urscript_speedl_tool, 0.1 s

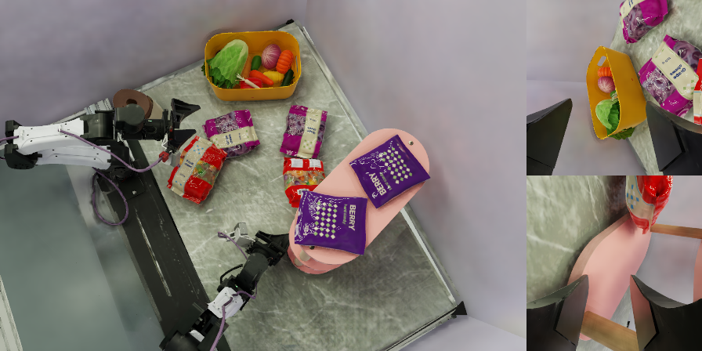R 66 1303 194, 43 42 80, 34 -90 29, 46. L -195 1118 499, 94 31 13, -22 86 -45, 84. Camera 1372, 0 96 29, 100 0 0

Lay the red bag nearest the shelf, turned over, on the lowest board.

speedl(in_tool([0.002, 0.014, 0.092, -0.01, 0.00, -0.08]), a=5) # right
rq_move(119) # right
speedl(in_tool([0.002, 0.017, 0.004, -0.06, 0.00, 0.26]), a=5) # left
rq_move(0) # left
